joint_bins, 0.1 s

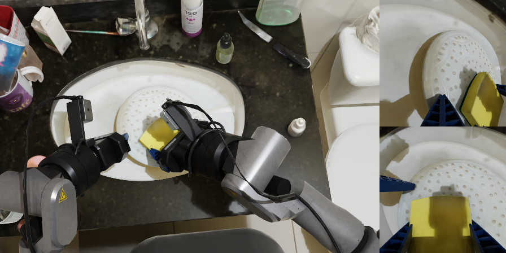R joints -22 -30 34 -115 146 -62 101, 381 11 -9, 42 56 -72, 67 -73 -18, 67. L joints -5 4 -2 -122 -152 -82 -108, 391 94 -8, 52 -42 -74, 2 -86 51, 0. Camera 122 -19 990, 27 -3 -96, -9 -100 0

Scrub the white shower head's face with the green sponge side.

128 128 127 129 128 129 128 67 128 128 128 128 128 128 128 0
